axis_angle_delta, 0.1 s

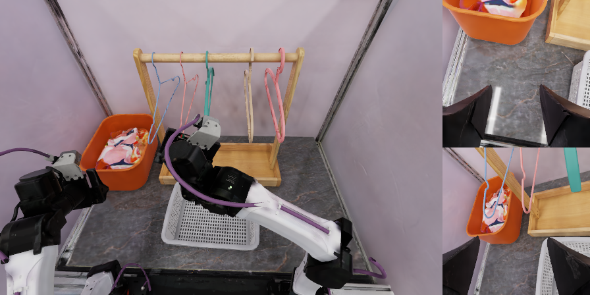R 265 70 431, 94 28 -17, 16 -84 -52, 85. L 210 349 297, 85 13 -52, 19 -98 7, 58. Camera -116 -66 849, 68 4 -73, 4 -100 -2

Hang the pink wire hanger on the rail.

right position: -1.2 -0.2 -0.6; rotation: -0.42 0.91 0.06 0.9; gripper: 8.5
left position: 0.0 0.0 0.0; rotation: 0.82 -0.48 -0.33 0.1; gripper: 5.8
